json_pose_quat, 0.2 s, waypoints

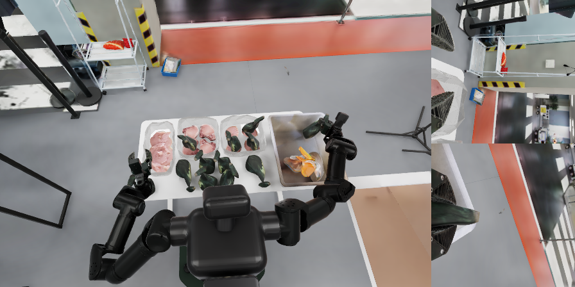R 646 -673 212, 83 -24 -50, -35 -92 -14, 24. L 455 422 282, 93 25 -27, 26 -97 -1, 57. Camera -132 31 1374, 49 -2 -87, -5 -100 -1
{"right": {"position": [0.646, -0.673, 0.212], "rotation": [0.030, 0.844, -0.192, 0.501], "gripper": 0.024}, "left": {"position": [0.455, 0.422, 0.282], "rotation": [0.082, -0.789, -0.102, -0.600], "gripper": 0.057}}

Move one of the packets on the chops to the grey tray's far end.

{"right": {"position": [0.645, -0.677, 0.188], "rotation": [0.030, 0.844, -0.195, 0.498], "gripper": 0.000}, "left": {"gripper": 0.058}}
